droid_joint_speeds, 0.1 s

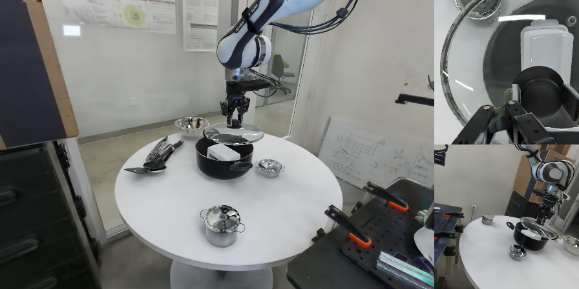R joints 8 39 -7 -94 5 130 -2, 676 25 205, -5 0 -100, -4 100 0, 45. Camera 45 542 509, 74 -51 -45, -55 -83 2

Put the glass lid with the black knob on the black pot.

[0.05, 0.01, 0.03, -0.04, -0.02, 0.09, 0.00, 0.94]
